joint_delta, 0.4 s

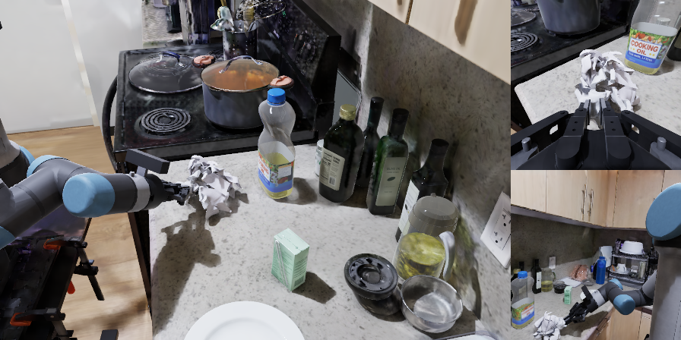R joints -214 -88 144 -148 -33 272, 471 96 85, 47 69 -55, 82 -57 -1, 12. Camera 578 -691 719, 7 80 -60, 100 -9 0

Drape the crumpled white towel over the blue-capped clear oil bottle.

R501510503487500501488
